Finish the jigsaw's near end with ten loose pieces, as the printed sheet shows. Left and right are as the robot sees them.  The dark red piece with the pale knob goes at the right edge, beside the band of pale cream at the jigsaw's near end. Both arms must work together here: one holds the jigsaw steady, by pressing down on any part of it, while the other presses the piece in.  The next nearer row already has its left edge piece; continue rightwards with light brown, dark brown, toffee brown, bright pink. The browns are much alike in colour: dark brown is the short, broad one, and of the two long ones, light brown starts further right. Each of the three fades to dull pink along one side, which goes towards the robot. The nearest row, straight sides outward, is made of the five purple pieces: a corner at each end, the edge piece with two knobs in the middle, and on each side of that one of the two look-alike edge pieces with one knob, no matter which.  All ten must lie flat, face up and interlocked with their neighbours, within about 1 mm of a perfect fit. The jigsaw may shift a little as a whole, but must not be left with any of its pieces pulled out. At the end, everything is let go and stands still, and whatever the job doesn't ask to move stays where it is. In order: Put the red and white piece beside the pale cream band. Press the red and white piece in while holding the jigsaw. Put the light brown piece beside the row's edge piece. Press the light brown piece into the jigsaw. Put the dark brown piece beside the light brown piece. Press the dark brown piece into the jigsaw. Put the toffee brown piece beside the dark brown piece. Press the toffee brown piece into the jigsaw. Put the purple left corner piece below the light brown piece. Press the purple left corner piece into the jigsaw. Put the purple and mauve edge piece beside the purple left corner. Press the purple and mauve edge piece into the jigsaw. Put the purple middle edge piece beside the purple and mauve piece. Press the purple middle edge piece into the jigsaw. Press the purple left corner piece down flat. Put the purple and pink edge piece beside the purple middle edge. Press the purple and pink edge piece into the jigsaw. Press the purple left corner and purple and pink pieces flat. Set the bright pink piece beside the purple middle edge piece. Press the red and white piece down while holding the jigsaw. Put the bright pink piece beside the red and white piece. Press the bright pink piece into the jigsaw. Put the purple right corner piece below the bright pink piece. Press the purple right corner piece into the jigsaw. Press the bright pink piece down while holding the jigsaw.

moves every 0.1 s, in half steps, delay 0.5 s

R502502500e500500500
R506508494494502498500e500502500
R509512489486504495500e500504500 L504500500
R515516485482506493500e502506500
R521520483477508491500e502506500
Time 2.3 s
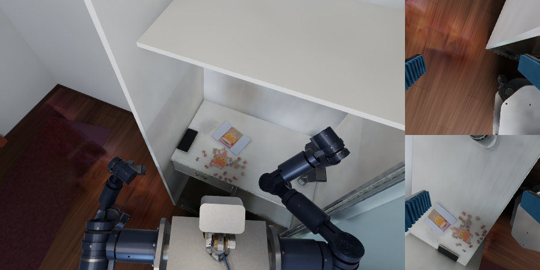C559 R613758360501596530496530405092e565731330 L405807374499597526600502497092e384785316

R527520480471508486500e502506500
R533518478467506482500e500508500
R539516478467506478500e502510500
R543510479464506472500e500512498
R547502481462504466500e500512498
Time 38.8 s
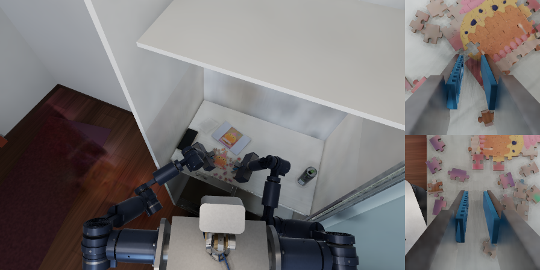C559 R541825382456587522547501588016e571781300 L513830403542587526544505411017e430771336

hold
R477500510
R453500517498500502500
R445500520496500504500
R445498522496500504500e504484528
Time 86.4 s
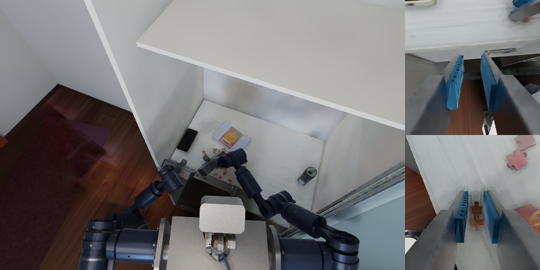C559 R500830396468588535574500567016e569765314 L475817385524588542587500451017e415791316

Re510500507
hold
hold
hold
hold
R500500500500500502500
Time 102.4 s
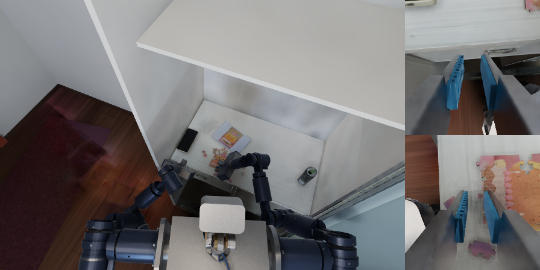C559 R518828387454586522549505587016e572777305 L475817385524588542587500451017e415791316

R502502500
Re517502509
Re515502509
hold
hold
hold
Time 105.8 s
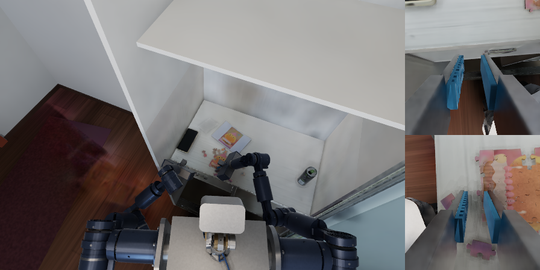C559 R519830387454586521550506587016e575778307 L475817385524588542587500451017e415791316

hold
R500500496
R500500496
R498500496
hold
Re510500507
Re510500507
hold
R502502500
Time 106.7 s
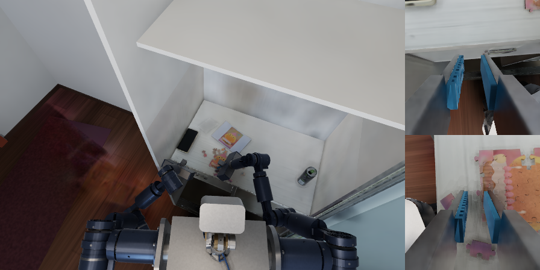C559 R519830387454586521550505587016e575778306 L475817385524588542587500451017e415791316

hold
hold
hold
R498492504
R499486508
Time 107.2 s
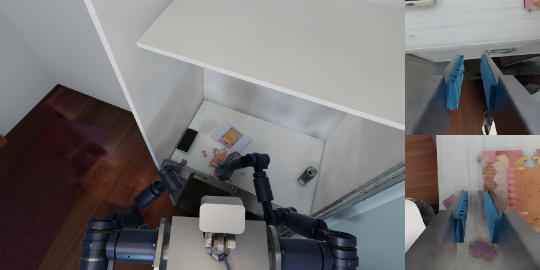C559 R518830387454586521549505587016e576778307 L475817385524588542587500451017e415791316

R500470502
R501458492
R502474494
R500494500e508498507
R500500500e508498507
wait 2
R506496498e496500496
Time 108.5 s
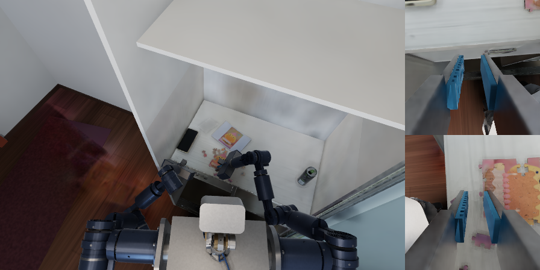C559 R519824386455587520549506587016e576778307 L475817385524588542587500451017e415791316

R519504491e495504488
hold
hold
hold
hold
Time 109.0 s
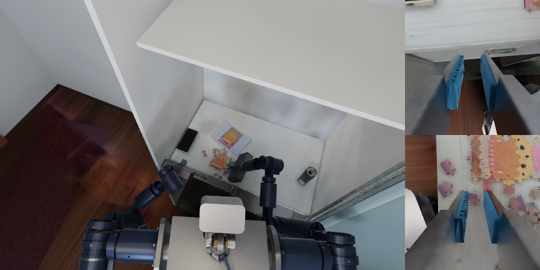C559 R534824382455586524549501587016e572781300 L475817385524588542587500451017e415791316

R500514500500502498500
R502530500
R500520500
R500504500e514506503
Re512506503
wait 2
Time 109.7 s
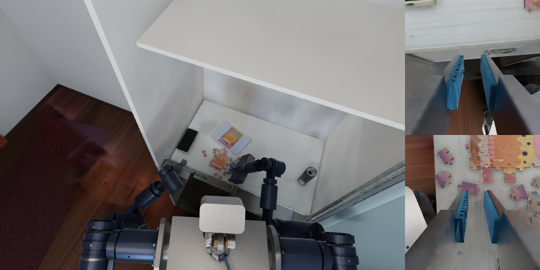C559 R535826381456586524550501587016e571782298 L475817385524588542587500451017e415791316

hold
R479500509498500500500
R455500517
R447500519496500502500
R449500519e504482532
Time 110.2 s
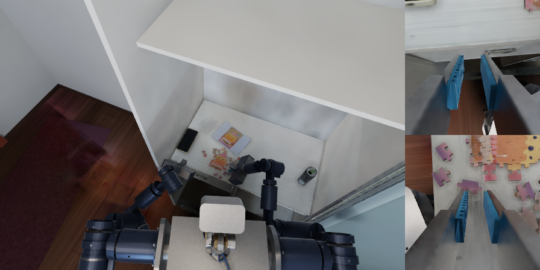C559 R535828381456587524550501587016e572782298 L475817385524588542587500451017e415791316

R449500519496500502500e510482533
R449500519496500502500
R473502512
R494506500
Re516506505
Re516506507
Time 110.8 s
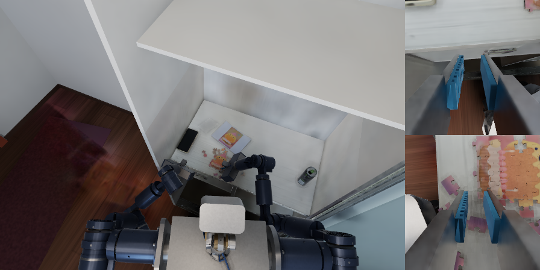C559 R523828385455587521550505586016e570778302 L475817385524588542587500451017e415791316

hold
hold
hold
R502502500
R502504498
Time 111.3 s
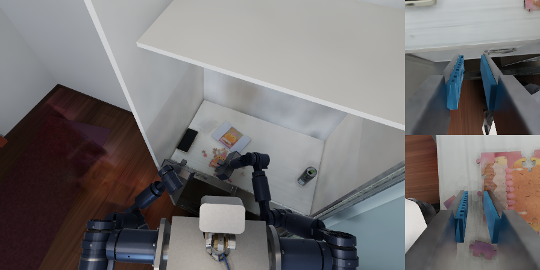C559 R518829387454587520550507586016e571776306 L475817385524588542587500451017e415791316

R502504498
R500504500e510504503
R500504500
R502504500
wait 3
R500502500
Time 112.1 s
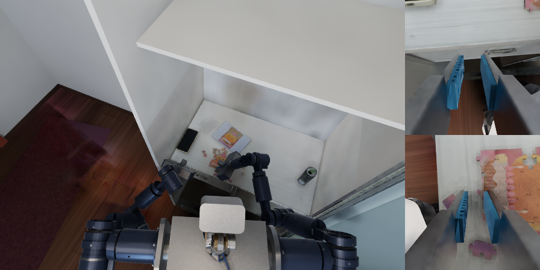C559 R518830387454587520550507586016e573777306 L475817385524588542587500451017e415791316

hold
hold
R502500500
R502502498
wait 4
R502502500
R504502498
R504502498
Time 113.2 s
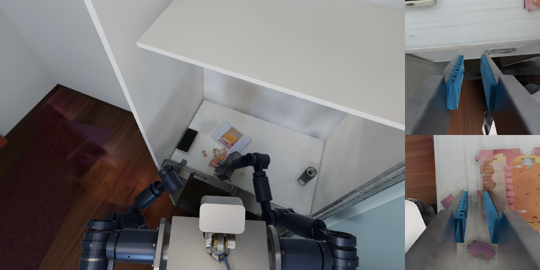C559 R518830387454586521550506586016e573777306 L475817385524588542587500451017e415791316

R506502498
R504500500e514504505
Re512502505
hold
R500502498
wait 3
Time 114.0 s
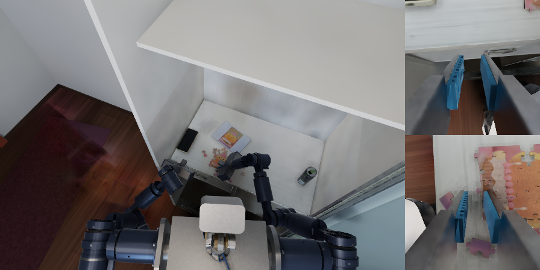C559 R519830387454586521550506586016e575778306 L475817385524588542587500451017e415791316

hold
R500494504
R499486510502500500500
R510480501508500497500
R523476490510500495500
R545484481506500498500
R563496476e543532481
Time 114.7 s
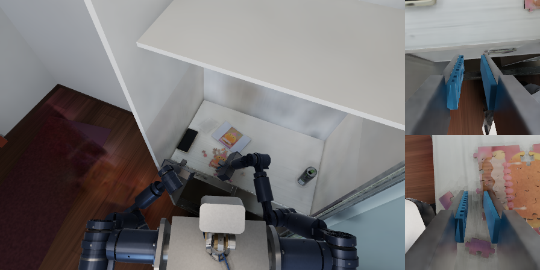C559 R519830387454586521550506586016e575778306 L475817385524588542587500451017e415791316

R553500481e539526487
R541504483
R529510486498500498500
R519512491
R510506495
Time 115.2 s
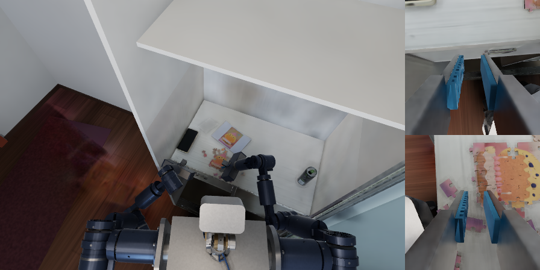C559 R526826385456586525550500586016e578782303 L475817385524588542587500451017e415791316

R502502498
hold
hold
R477494510
R451486517500496496500
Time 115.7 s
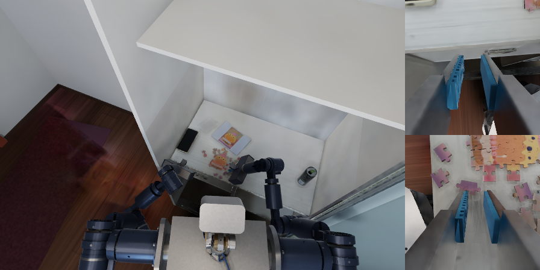C559 R535827382457587525550501586016e584786300 L475817385524588542587500451017e415791316

R437490520498494496500
R433496524496496496500
R449504515492500501500
R464508508490502505500
R484506505
R498506502
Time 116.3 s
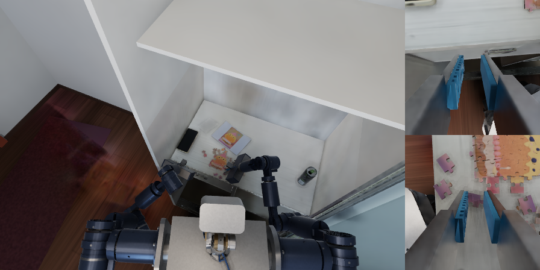C559 R529827383458588523549501587016e581783303 L475817385524588542587500451017e415791316

hold
Re512502505
Re510502505
hold
hold
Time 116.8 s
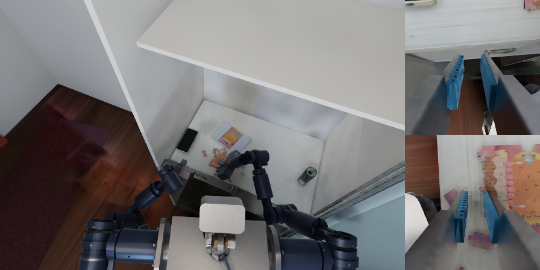C559 R520828386458589518549506587016e575776309 L475817385524588542587500451017e415791316

hold
R500502502500496500500
R498506506500494500500
R500504506
hold
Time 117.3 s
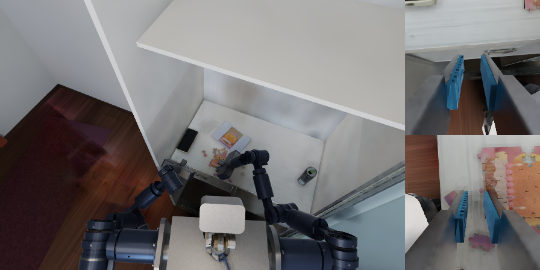C559 R519828386457589518549506587016e576776310 L475817385524588542587500451017e415791316

hold
hold
hold
hold
R500502500
R500504500
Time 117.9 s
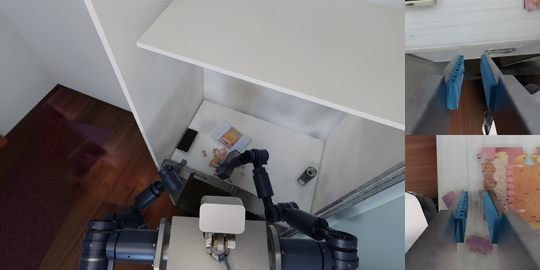C559 R519829387457589517547506588016e577775311 L475817385524588542587500451017e415791316

R500504500
R500504500
R500504498
R500504498
R502504500
R502504500
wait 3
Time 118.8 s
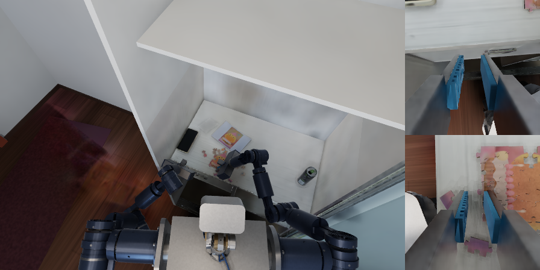C559 R519830387457589517546506588016e577775311 L475817385524588542587500451017e415791316

hold
hold
hold
hold
R500502500
R498502498
hold
R498500498
R496500498
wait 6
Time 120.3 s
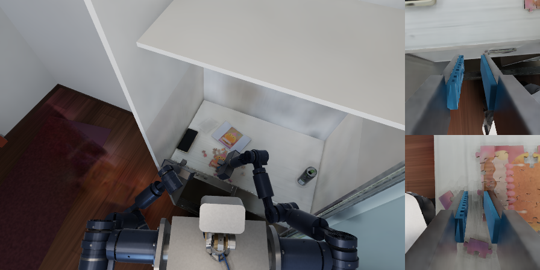C559 R519830387457588517547506588016e577776311 L475817385524588542587500451017e415791316

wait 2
R498492504502498500500
R499486510504498502500
R492482499506486500500
R487478489508472496500
R481486479506454498500
R476494473502442500500
R482498475500450500500
R487494481500460500500
R491502487500472500500
R495508490502480502500
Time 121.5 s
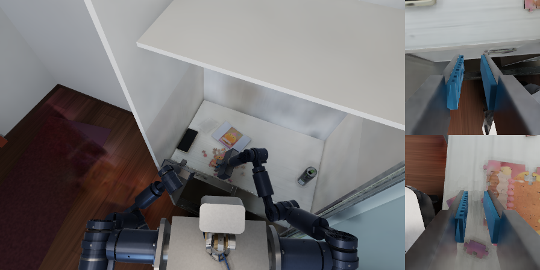C559 R516827386455588514531501595016e577774313 L475817385524588542587500451017e415791316

R498510494500490502500
R498506500
hold
hold
hold
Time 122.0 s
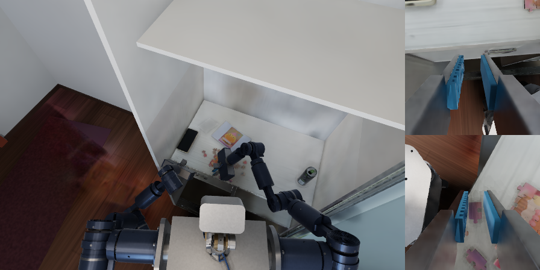C559 R513827380453588496491500600016e579766321 L475817385524588542587500451017e415791316

hold
R498508502500502498500
R494514504498506496500
R496510502498504496500
R498504500500502498500
R498502502
R498502502
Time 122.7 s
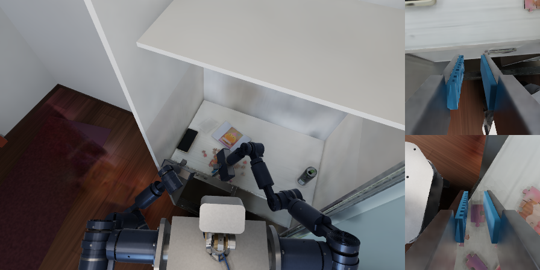C559 R513829379453588494489500599016e579765321 L475817385524588542587500451017e415791316

hold
hold
hold
hold
R502498500
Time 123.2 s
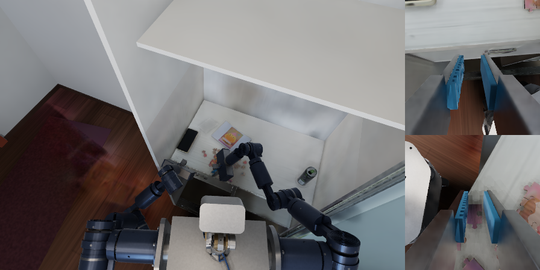C559 R512831380455589495492501600016e578764322 L475817385524588542587500451017e415791316

R502494500
R500496498
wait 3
R500504498
R498506498498500500500
R498504498
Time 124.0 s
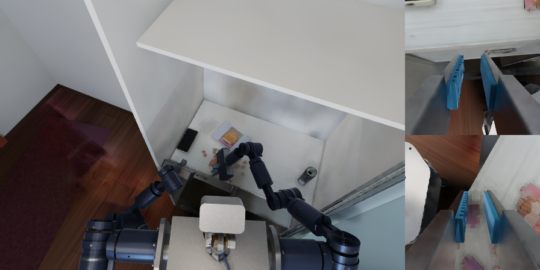C559 R512830381455589496492501600016e578764322 L475817385524588542587500451017e415791316

hold
hold
hold
hold
hold
hold
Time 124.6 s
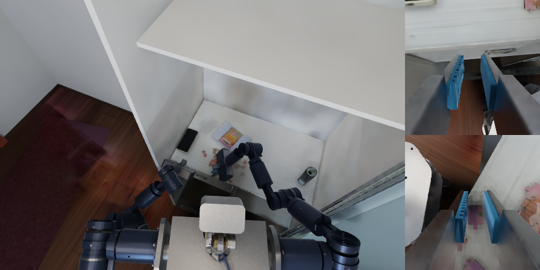C559 R512831380455589495492502600016e578764322 L475817385524588542587500451017e415791316

R498500498500500502500
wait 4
R500500500500500500484
R500500500500500500484
R500500500500500500493
R500500500500500500493
R500500500500500500493
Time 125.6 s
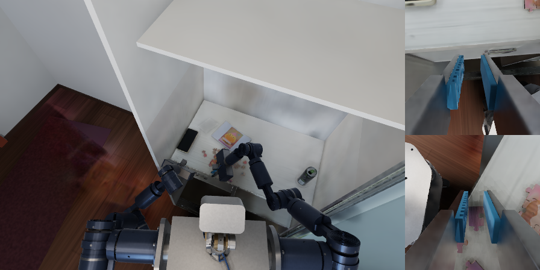C559 R512831380454589495492502600016e578764322 L475817385524588542587500451017e415791316

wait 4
R498492506
R497486510502500502493
R491480517504512502493
R489478519502524500493
R484486527500536500493
R478496533500546500493
R478498535500548498493
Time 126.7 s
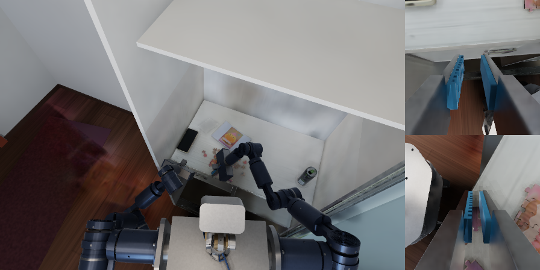C559 R512830380454589495492502600007e577764322 L475817385524588542587500451017e415791316

R478500533500546498493
R482500525500538498493
R485498515502530500493e494498496
R489504509500520500493e504500502
R494512506500510500493
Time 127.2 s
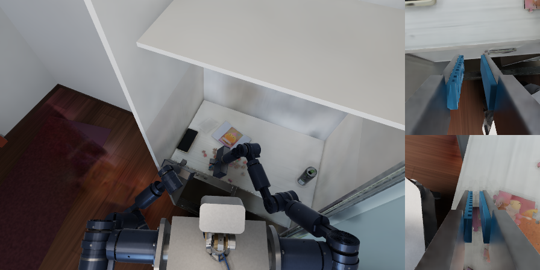C559 R508826388455589510524501597007e574765319 L475817385524588542587500451017e415791316

R498510506
R500508504498500500493
R502504500
hold
hold
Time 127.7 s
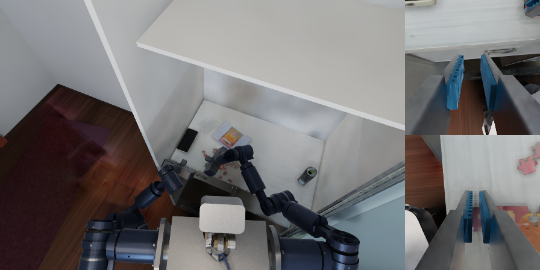C559 R503827393461589523551501586007e570764317 L475817385524588542587500451017e415791316

hold
hold
R502504502502498500493
R502506504502494502493
R502506502
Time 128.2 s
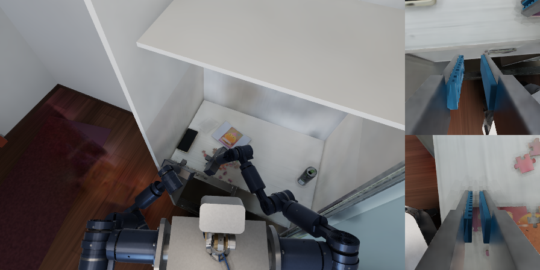C559 R503828394461589523552501585007e570764317 L475817385524588542587500451017e415791316

R502504502502498502493
R502502502
Re515498509
Re513496511
hold
hold
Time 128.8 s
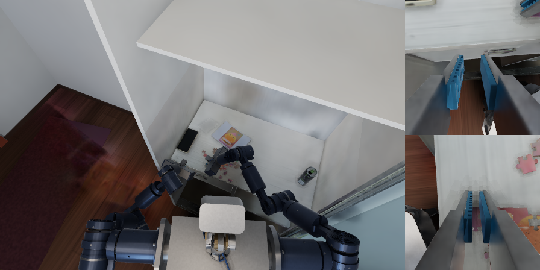C559 R503829394459588523550501587007e571764317 L475817385524588542587500451017e415791316

hold
hold
hold
R500502502500498500493
hold
